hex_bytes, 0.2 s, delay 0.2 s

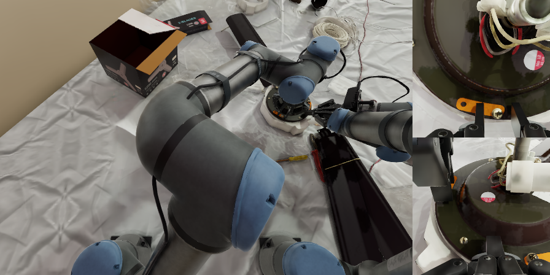R 410 669 447, -71 57 41, 49 -1 87, 0. L 309 665 440, 0 100 0, 90 0 -43, 25. Camera 750, 0 89 45, 100 0 0

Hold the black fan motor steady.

800800800800800800FFD7FC7FF81C800800800B44
